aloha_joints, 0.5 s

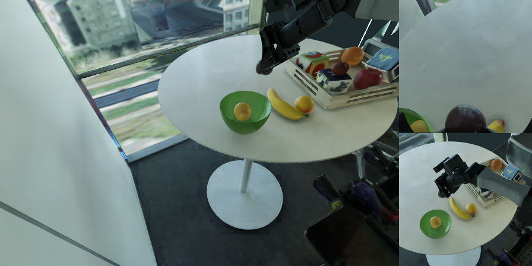R joints 10 135 135 -44 -7 2, 582 126 142, 69 24 -69, 23 -97 -11, 51. Camera 146 542 457, 66 -24 -72, -43 -90 -9
[0.178, 2.351, 2.348, -0.763, -0.115, 0.041, 0.69]

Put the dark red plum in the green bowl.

[0.310, 2.283, 2.386, -0.864, -0.055, 0.108, 0.64]
